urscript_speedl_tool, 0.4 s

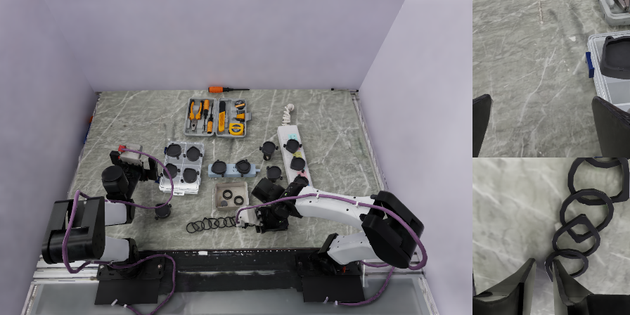R 135 937 306, -25 97 -4, -15 1 99, 16. L -312 863 523, 12 18 98, 99 8 -14, 88. Camera 953, 1 85 52, 100 -1 0

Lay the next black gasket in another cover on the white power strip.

speedl(in_tool([0.001, 0.001, 0.002, 0.01, 0.00, -0.01]), a=5) # right
rq_move(255) # right
speedl(in_tool([0.000, 0.000, 0.000, 0.00, 0.00, 0.00]), a=5) # left
rq_move(0) # left
